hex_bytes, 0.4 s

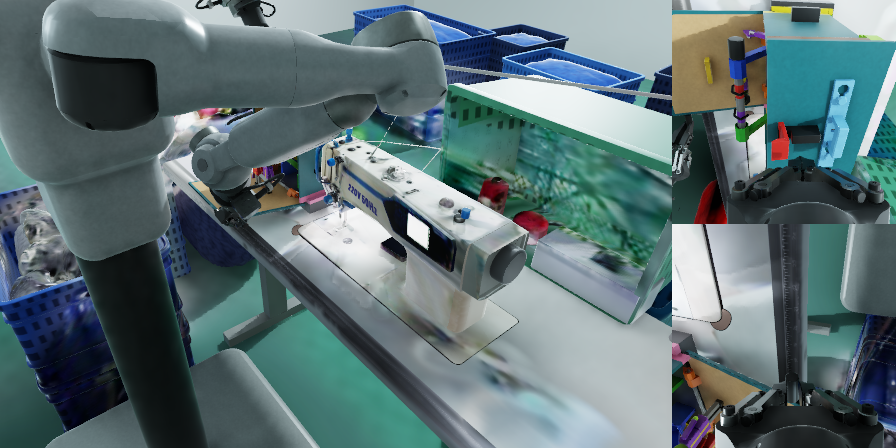R -209 650 928, -5 81 58, -75 35 -56, 14. L -125 407 1162, 42 85 -31, 75 -13 65, 0. Camera 711, 0 58 82, 100 0 0

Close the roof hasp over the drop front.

7426E96AE800800800EC3800800800800800800FFF
